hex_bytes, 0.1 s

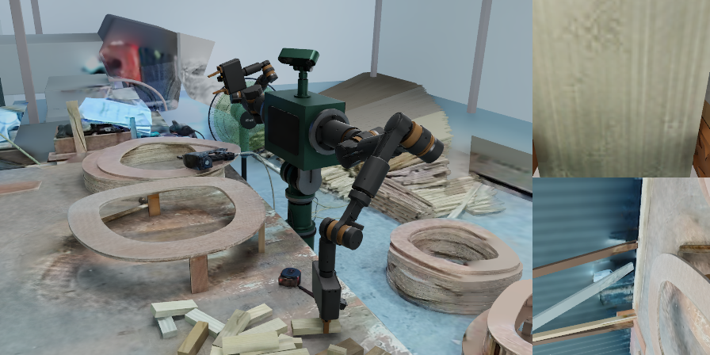R -240 375 2254, -84 26 -47, 23 97 11, 72. L 152 810 1099, 0 100 1, 10 1 -99, 41. Base. Head 30 45. Camera 841, 0 34 94, 100 0 0

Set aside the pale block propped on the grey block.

8008008008008008000077F38088267F57FE7FDFFF800800800800800
